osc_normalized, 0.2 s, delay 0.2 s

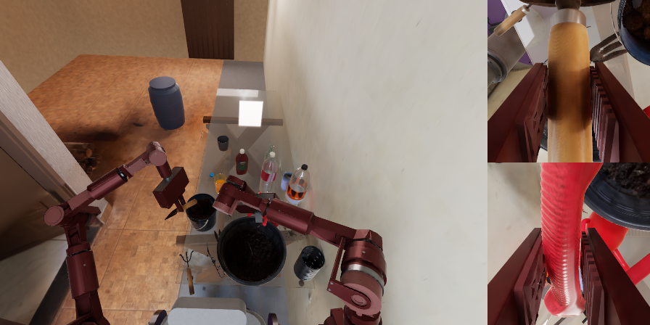R 413 -168 381, 16 -43 -89, 20 90 -39, 16. L 470 191 321, -22 -22 -95, 95 -26 -16, 20. Camera -41 -58 1160, 68 -1 -73, 2 -100 3

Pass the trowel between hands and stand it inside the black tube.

[0.227, 0.347, 0.396, 0.345, -0.175, 0.075, 0.99, 0.000, 0.000, 0.000, 0.000, 0.000, 0.000, 0.83]
